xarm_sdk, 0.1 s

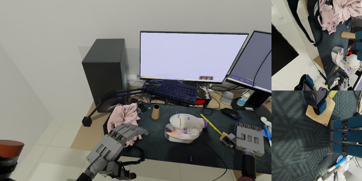R 507 -563 18, 12 -24 -96, -44 86 -27, 30, tips -103 -67 135, -97 -109 134, -71 -124 130, -46 -140 127. L 344 23 155, 0 -42 -91, 99 -10 5, 145, tips -105 36 147, -158 206 126, -127 222 126, -95 235 127. Base. Camera 128 1 743, 75 1 -66, 0 -100 -1
right.set_servo_cartesian([507.3, -563.4, 18.1, -164.6, -0.1, -152.9])
right.set_gripper_position(181)
right.move_thumb(-102.8, -67.1, 134.8)
right.move_index(-97.5, -108.7, 134.1)
right.move_middle(-71.0, -123.9, 129.8)
right.move_ring(-45.5, -140.4, 126.9)
left.set_servo_cartesian([343.9, 23.2, 154.7, 176.8, 24.9, 82.7])
left.set_gripper_position(849)
left.move_thumb(-104.5, 35.9, 147.0)
left.move_index(-157.6, 205.6, 126.2)
left.move_middle(-126.9, 221.6, 126.2)
left.move_ring(-94.7, 234.7, 126.7)
base.move(0.0, 0.0, 0.0)

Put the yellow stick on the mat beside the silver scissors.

right.set_servo_cartesian([501.4, -566.0, 18.3, -164.6, -0.2, -152.9])
right.set_gripper_position(204)
right.move_thumb(-103.2, -67.1, 134.7)
right.move_index(-97.1, -108.1, 133.8)
right.move_middle(-70.7, -123.3, 129.5)
right.move_ring(-45.2, -139.9, 126.6)
left.set_servo_cartesian([344.0, 23.4, 154.7, 176.8, 24.8, 82.7])
left.set_gripper_position(847)
left.move_thumb(-104.4, 35.7, 147.1)
left.move_ring(-94.6, 234.5, 126.8)
